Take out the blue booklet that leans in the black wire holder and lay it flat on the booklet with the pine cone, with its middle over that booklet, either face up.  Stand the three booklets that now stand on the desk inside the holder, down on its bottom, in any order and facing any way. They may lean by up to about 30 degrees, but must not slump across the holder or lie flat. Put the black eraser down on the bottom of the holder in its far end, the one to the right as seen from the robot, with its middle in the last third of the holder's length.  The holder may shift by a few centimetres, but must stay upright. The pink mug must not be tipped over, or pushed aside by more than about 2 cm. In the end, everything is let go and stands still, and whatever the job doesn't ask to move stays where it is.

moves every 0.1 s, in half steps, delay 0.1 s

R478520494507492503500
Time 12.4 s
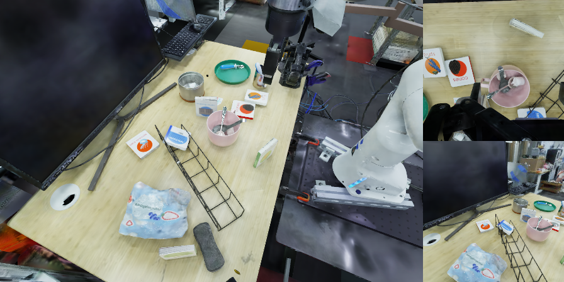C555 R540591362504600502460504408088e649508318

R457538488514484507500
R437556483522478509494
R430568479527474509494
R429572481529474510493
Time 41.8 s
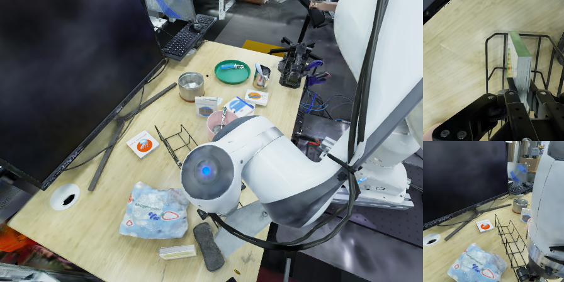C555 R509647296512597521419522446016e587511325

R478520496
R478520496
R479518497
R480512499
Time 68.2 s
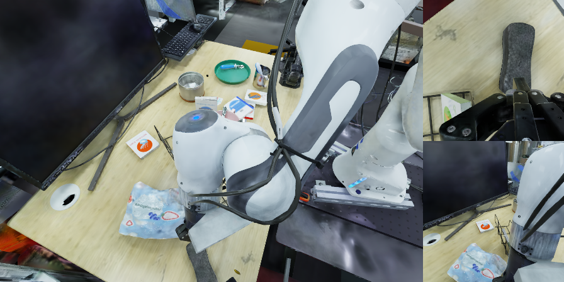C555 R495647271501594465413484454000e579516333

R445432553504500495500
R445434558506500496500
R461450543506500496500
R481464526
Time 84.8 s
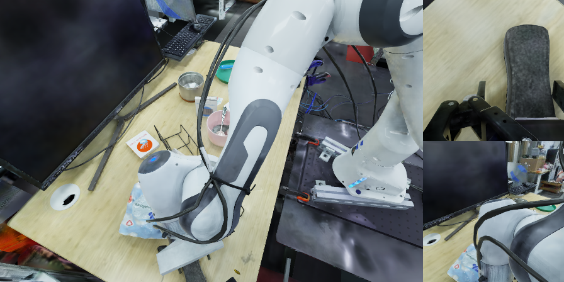C555 R490669260519588457408501462077e557538335

R482516487499500502490
R484516488
R488514492500500500460
R493510497500500500460
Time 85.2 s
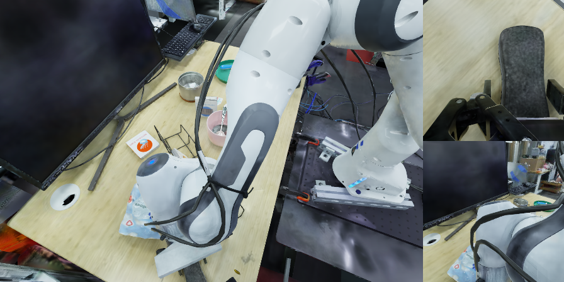C555 R488670258518588457408500462065e556539334

R496504500500500500460
R499500502500500500460
R502498501500500500460
R504498502501500498460
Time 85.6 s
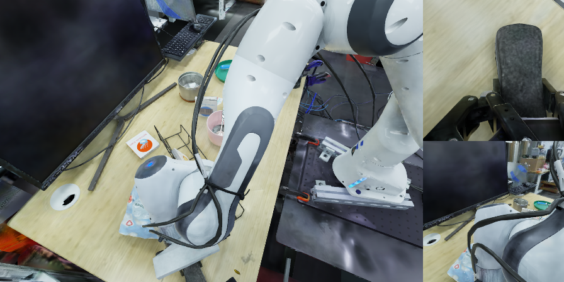C555 R487672258518588456408500461048e554541334

R504498502501500498460
R504498502
R504498500
R504498500
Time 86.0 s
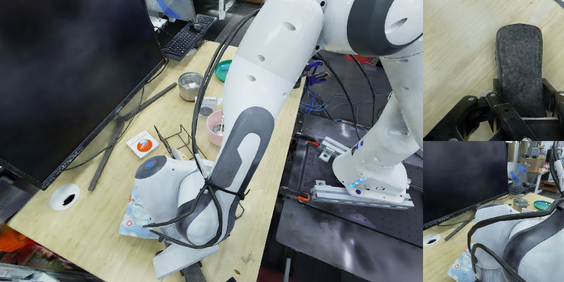C555 R487672258518588457408500461048e554541334

R504498500
R504498500
R504498500
R504498500
R504498500
R504498500
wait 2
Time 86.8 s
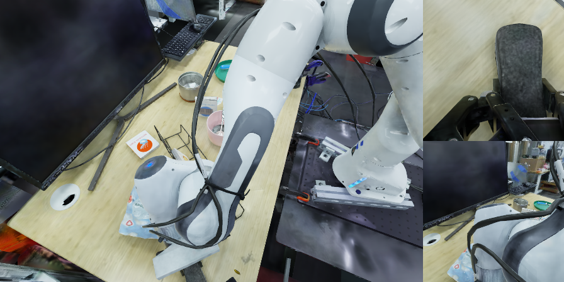C555 R487672258519588457408500461048e555540335

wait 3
R497470507
R496442513
R494414517
R492396521
R497388521
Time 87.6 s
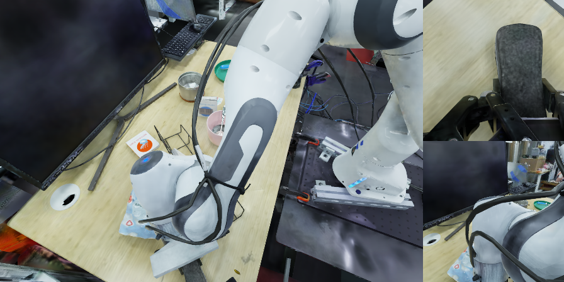C555 R487666259519588457408501460048e556538335

R500388518
R506392516
R508394515
R508396515
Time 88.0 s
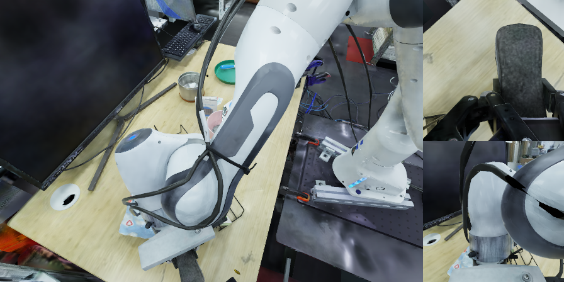C555 R485649261519588457408501460048e563529336

R508398515
R507400523
R505402531
R499412548498502504490
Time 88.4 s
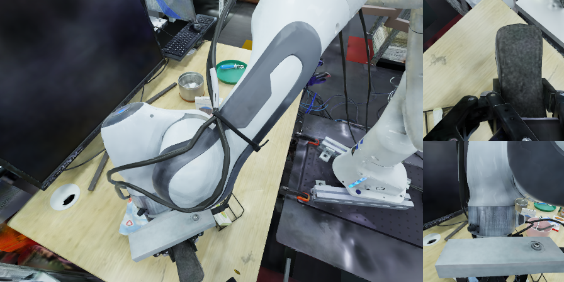C555 R485635264520589458408502461048e570523336

R493422561497500507490
R489440573496498509490
R489456582493496510490
R489474586493494510490
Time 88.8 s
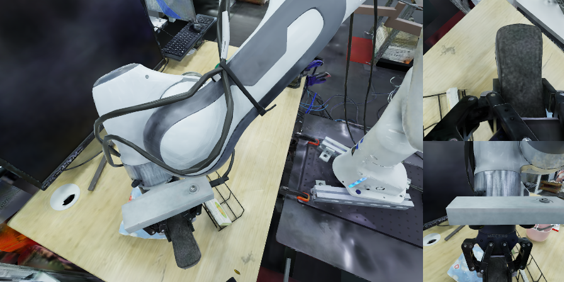C555 R484627273518589459408501461048e575519336

R490486589495494511490
R489494590495492511490
R490496589495492511490
R489494590495492511490
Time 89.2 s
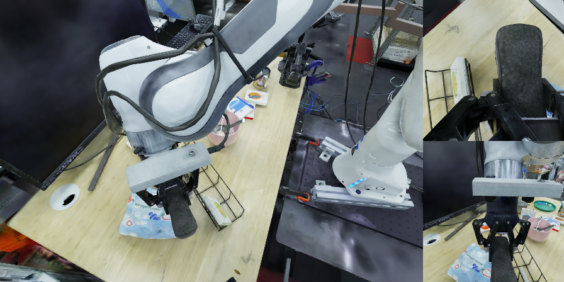C555 R481625287516590459409497459048e578517339

R488492590494494513490
R488490590494494513490
R488490590496494513490
R488490588496494513490
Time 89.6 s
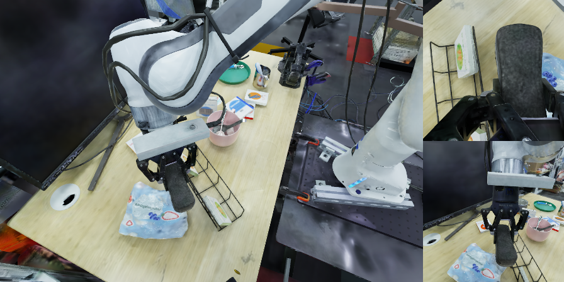C555 R479626302513590459410494457048e579517343

R487490587496492513490
R485488586495492511490
R484488588495492511490
R480488588494492513490
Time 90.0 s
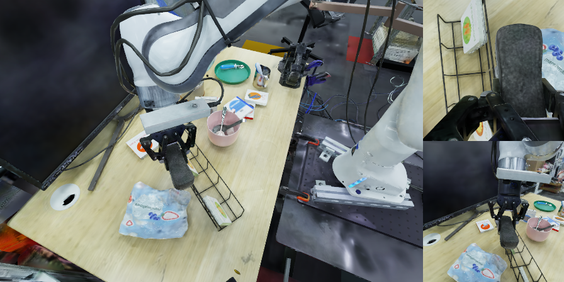C555 R477626317511591459411490455048e580517346

R477490589496492513490
R474492590496492513490
R472494589494492513490
R471496588495490511490
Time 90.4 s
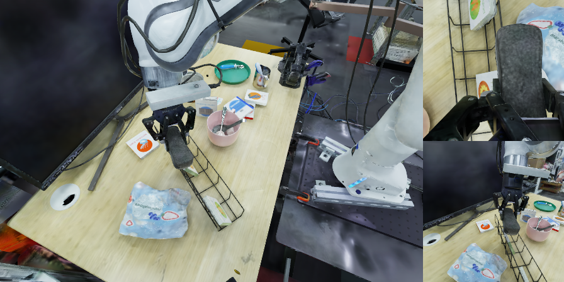C555 R476625331507591459412486454048e581517349

R468498589495490511490
R467502591495490511490
R466504593496490513490
R466504593496490513490
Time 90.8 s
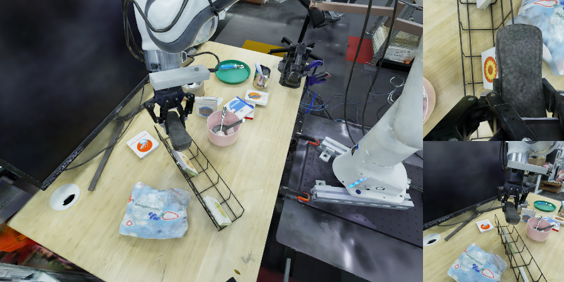C555 R474624345505591459414483452048e580519353

R465504594497490512490
R466508593497490512490
R466514593496490513490
R469538578495490511490
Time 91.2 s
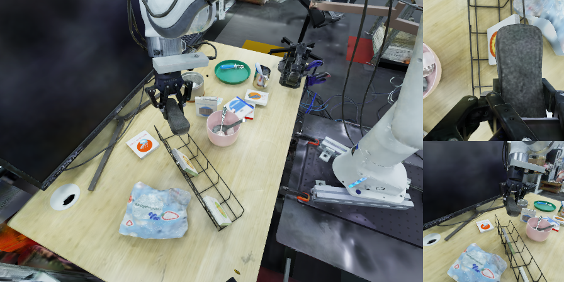C555 R471625359502591459416479450048e579522358

R472560567496492509490
R475582541497492507490
R476596522497494507490
R475602510498494508490
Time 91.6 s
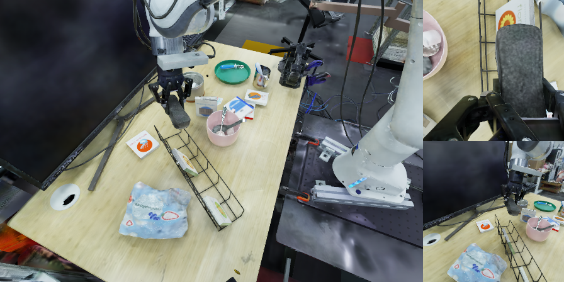C555 R471634366502590457417478449048e576527363

R475604506500496509490
R478576505501496507490
R476570504501496507490
R476560504503496508490
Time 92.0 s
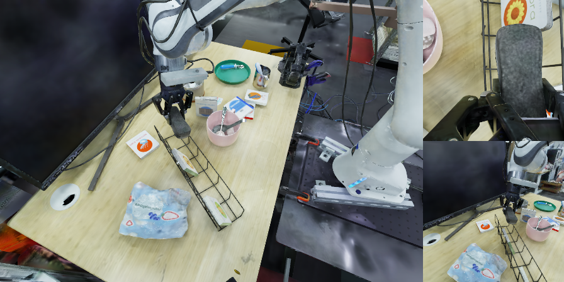C555 R470645366502590456417477449048e572532366

R473558505503496508490
R475544506503496508490
R475542506503496508490
R475538506503496508490
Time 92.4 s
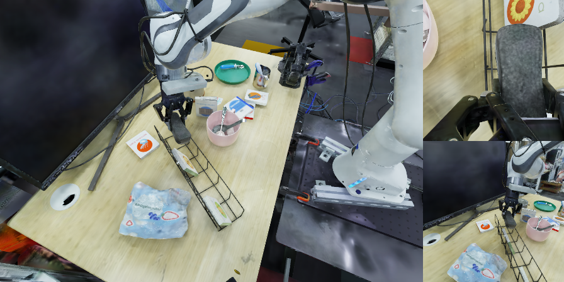C555 R469652365503590456417478449048e570535367

R476536508503496508490
R477536507503496508490
R477534507503496508490
R477532507501496507490
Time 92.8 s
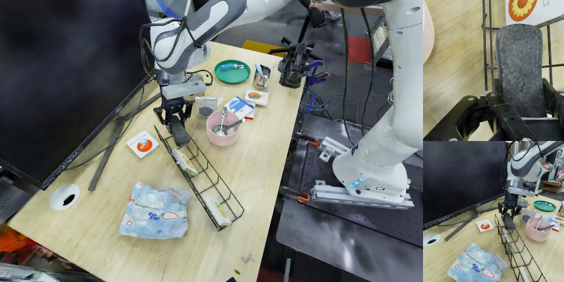C555 R469656365503590456417478449048e568537367

R477532507501498507490
R478530509503498508490
R478526509503498508490
R480520508503496508490
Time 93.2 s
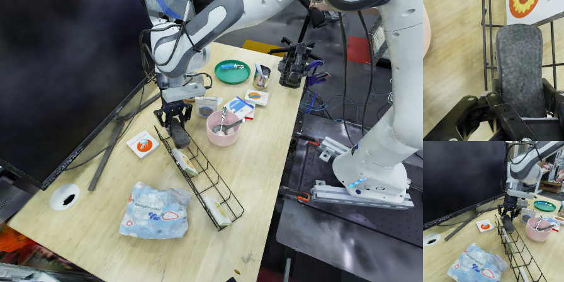C555 R468658365502590456417477449048e568539368

R480514508503496508490
R480512508503496508490
R482510509503496508490
R482512509503496508490
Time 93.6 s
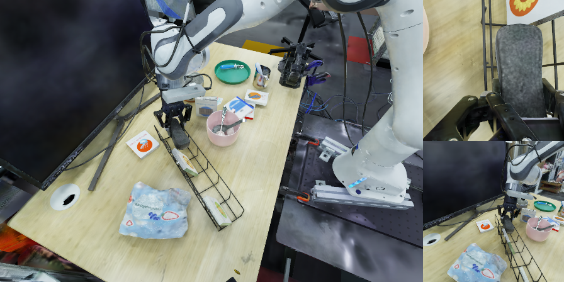C555 R468659365502590456418477448048e567539368

R486510506502498505490
R490508502
R493504501
R496500498
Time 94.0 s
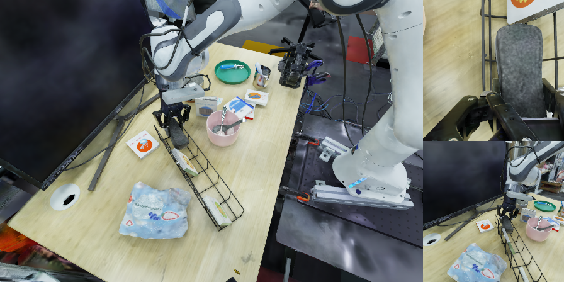C555 R466661366501591458419476447048e566540368

hold
hold
hold
hold
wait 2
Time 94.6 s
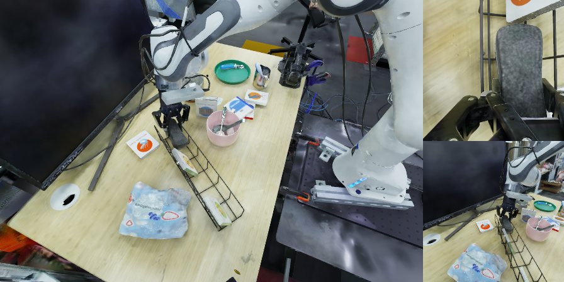C555 R466661366500591458419475447048e566540368

hold
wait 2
R500510500
R498520499
R496530498
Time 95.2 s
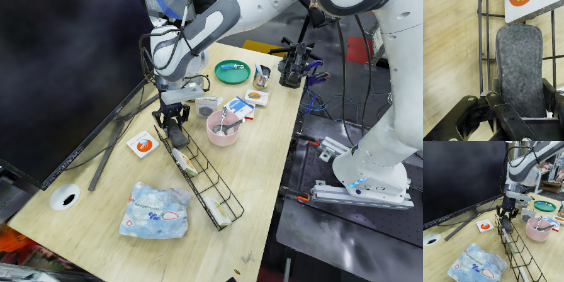C555 R466661366500590457418475448048e566541368

R493540497500498500490
R492534498
R491524500
R490514502
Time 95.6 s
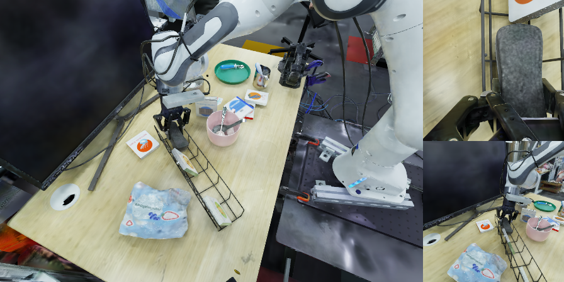C555 R466665365501590457419475447048e565542368

R492508503
R492506503502498501514
R496504503502498501507
R499504502502500501507
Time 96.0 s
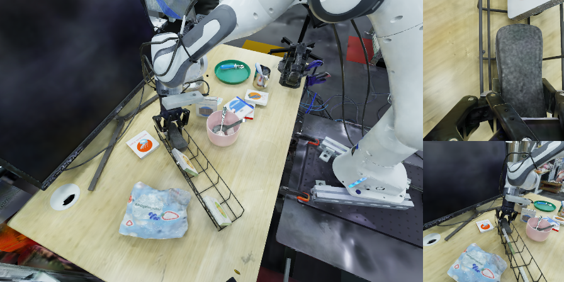C555 R465666365500590457419475447050e564543368

hold
hold
R504502500
R504502500
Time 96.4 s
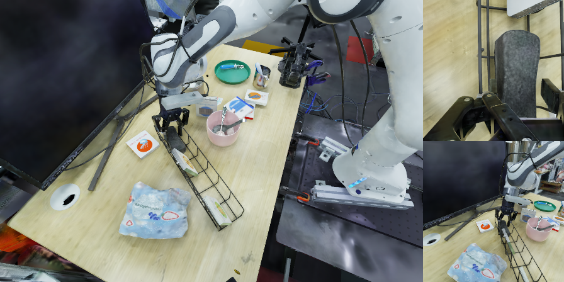C555 R464666365500590457419475447054e564544368

hold
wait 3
R506474501
R510448503
R513424506
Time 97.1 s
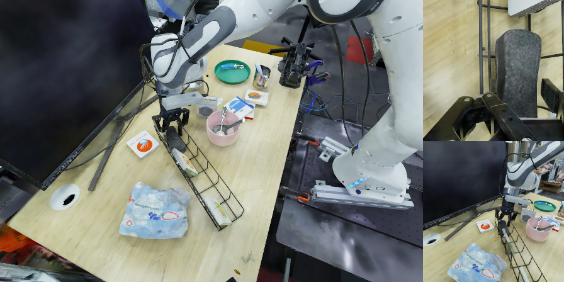C555 R464666366500591458419475447054e564543368

R517402506
R525392503
R530390499495500496500
R544410510501486498500
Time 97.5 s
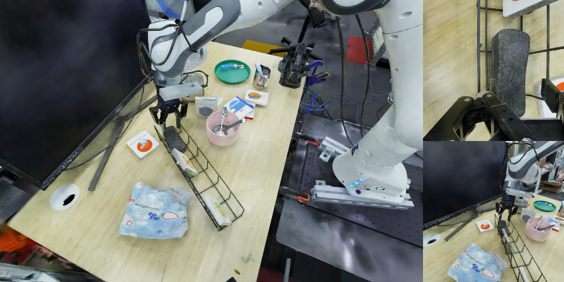C555 R464656368499591459420475446054e567539367

R554434522508474502500
R564454533513460506500
R569466540517452506500
R568470542519450507505
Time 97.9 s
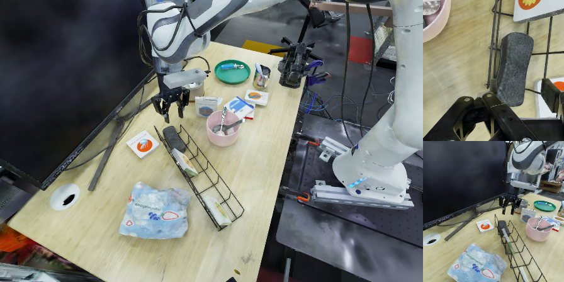C555 R469647374502594465430477433054e571532365

R566470543519448507505
R562468541521448508505
R558470541522448510500
R556470541522448510500
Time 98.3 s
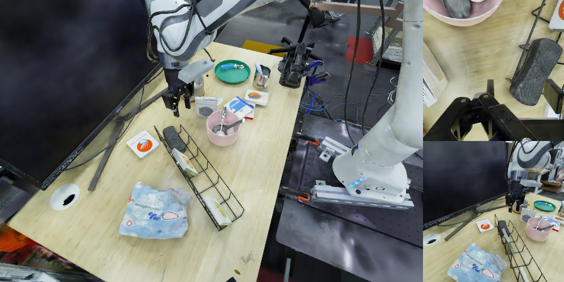C555 R475645380505597475447481417060e575528363

R558472541522448510500
R556474541522448510500
R552476539523448513500
R551478536523448513500
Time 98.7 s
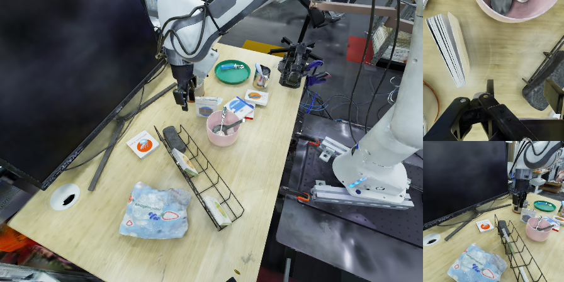C555 R481643387504599488474490404060e580523361

R551482536523448511500
R557486539518460509500
R556490541513472506500
R552492539507484503500
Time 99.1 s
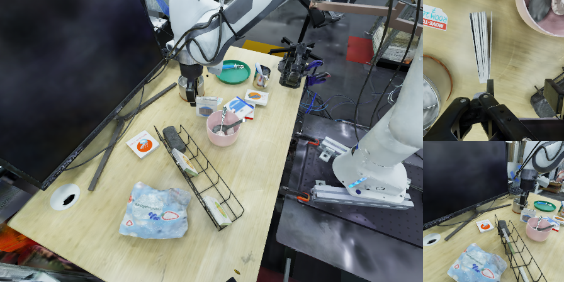C555 R486642392501600497493497400060e584519359

R547496536504490502500
R539496530504494502500
R531496524
R526494519
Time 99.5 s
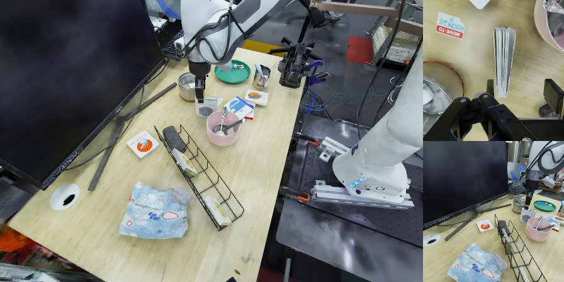C555 R492644398500600499497499400060e587518359

R523492518
R521490517
R521490517
R521492517
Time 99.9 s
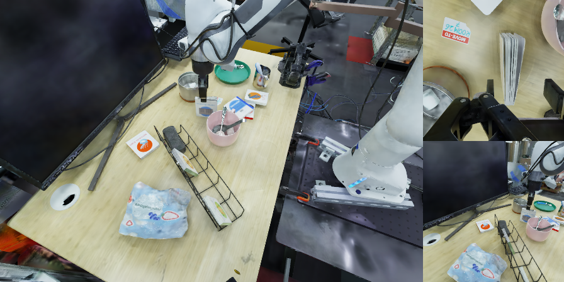C555 R494645400500600499497500400060e587517359

R517490511
R514490507
R510488503
R508486502
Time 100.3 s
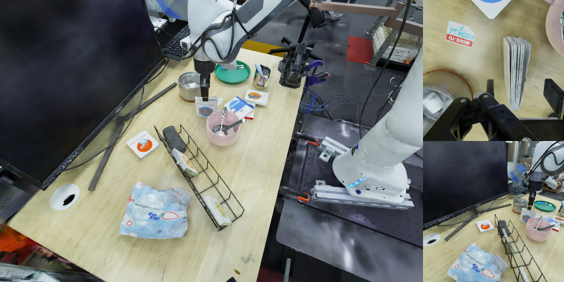C555 R495645402500600500498500400060e588517360

R508486502
R508486502
R508488502
R506490501
R503496499
hold
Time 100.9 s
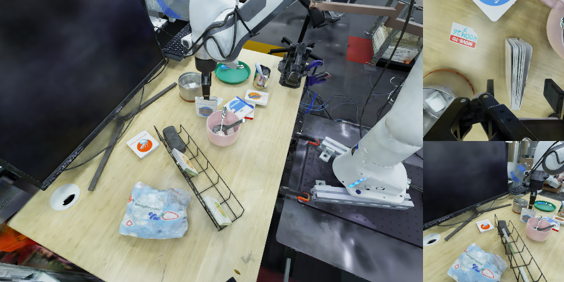C555 R497643402500600501499501400060e589516359

R497502496
R497502496
R496502498
R495502497
R496502498
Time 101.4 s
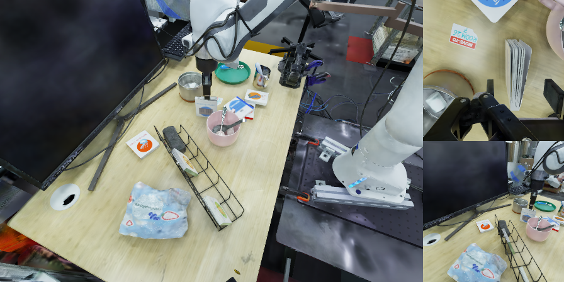C555 R497643402500600501499501400060e589516358

R496502498
R496502500
hold
hold
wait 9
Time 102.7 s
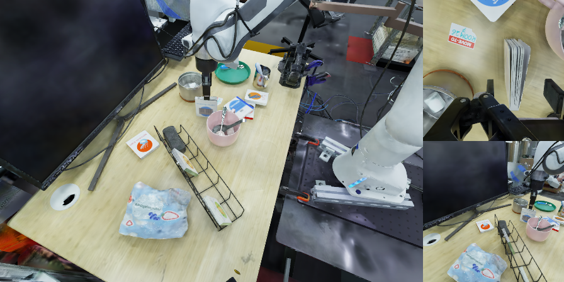C555 R497644402500600500499500400060e589516358

hold
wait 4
R500518500
R498538499
R496556500
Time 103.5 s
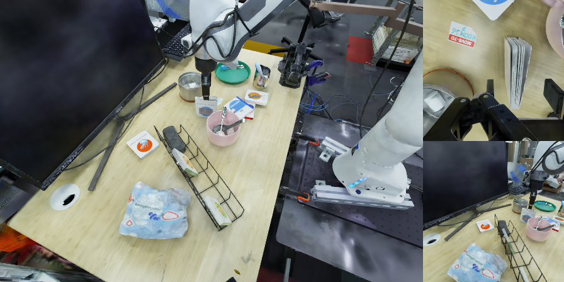C555 R496644402500600500498500400060e588517359

R492568503501498498500
R494554504
R495534506
R496514509
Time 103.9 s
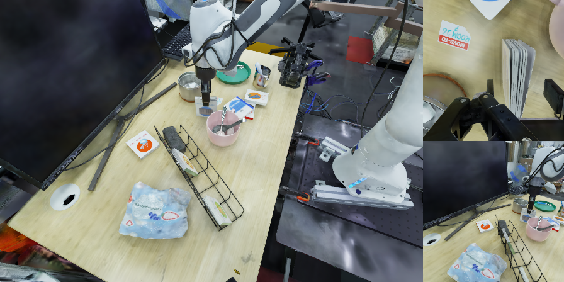C555 R496653401500600497500497400060e586520363

R497502510507500499500
R499500511507500499495
R501500507505502498495
R502502501503502499460
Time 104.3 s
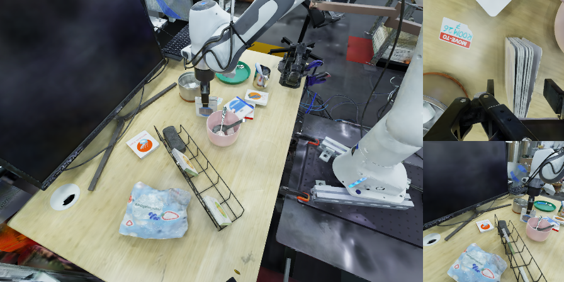C555 R495653402500600499500499400058e585521363

R504502502503502499460
R504502502503502499460
R504502502503502499460
R503500499500502500467
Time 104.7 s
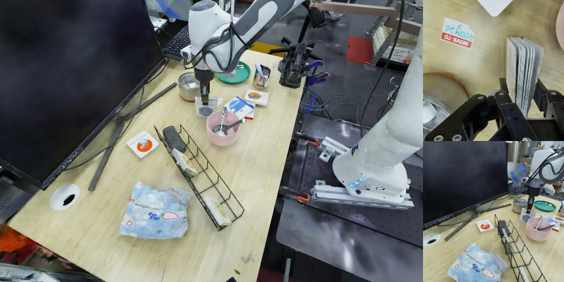C555 R495653402500600500500500400028e584521363

R503500499500500500477
R503500499500500500483
R503500499500500500484
R503500499500500500484
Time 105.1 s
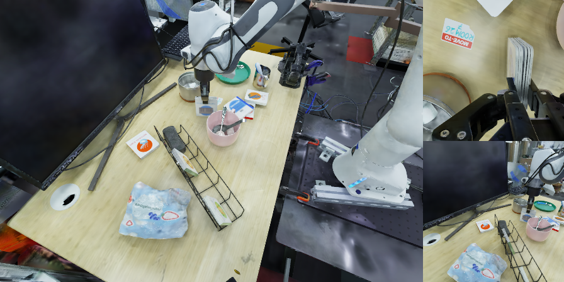C555 R495653402500600500500500400016e585521363

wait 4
R503472499
R503442499500504500490
R503414499501508498490
R504392495501514498490
R506380492502518496490
R505378489500518496490
